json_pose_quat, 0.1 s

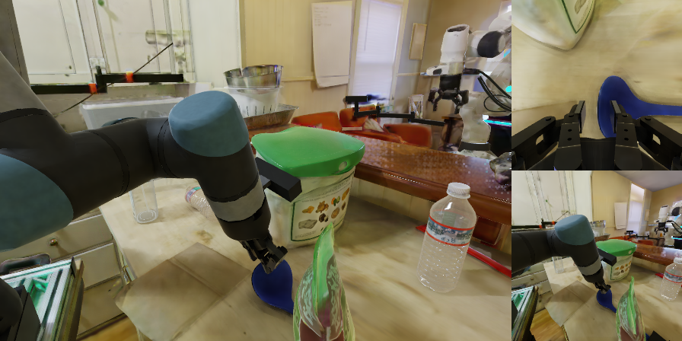R 446 -159 73, 36 22 -91, 20 -97 -16, 30. Camera 244 -499 378, 47 82 -34, 86 -50 -2
{"arm": {"position": [0.446, -0.159, 0.073], "rotation": [0.097, -0.973, -0.083, -0.191], "gripper": 0.030}}

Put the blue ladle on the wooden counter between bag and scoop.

{"arm": {"position": [0.449, -0.156, 0.067]}}
